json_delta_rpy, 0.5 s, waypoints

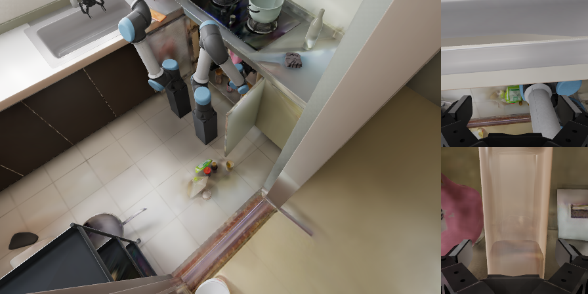R 553 -147 79, 97 25 0, 25 -97 0, 85. L -247 527 496, 5 -46 -89, 100 -4 8, 85. Camera -623 -1073 1486, 30 33 -89, 75 -66 0

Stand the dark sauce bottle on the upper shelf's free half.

{"right": {"position": {"x": -131.4, "y": 41.0, "z": 83.8}, "rotation": {"roll": -0.4, "pitch": -0.6, "yaw": 18.2}}, "left": {"position": {"x": 0.0, "y": -0.1, "z": 0.3}}}
